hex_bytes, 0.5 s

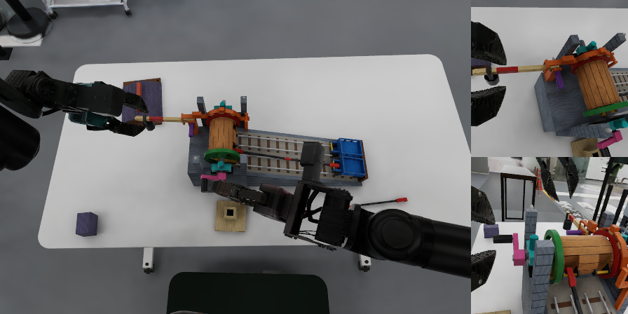R -60 662 204, -81 47 35, 50 87 -1, 35. L -236 643 371, 43 86 26, -16 36 -92, 30. Camera 860, -3 92 39, 100 4 0

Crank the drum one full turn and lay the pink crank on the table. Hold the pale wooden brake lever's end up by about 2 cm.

8058007FF800800800A3373C7668246298E95D7AF0
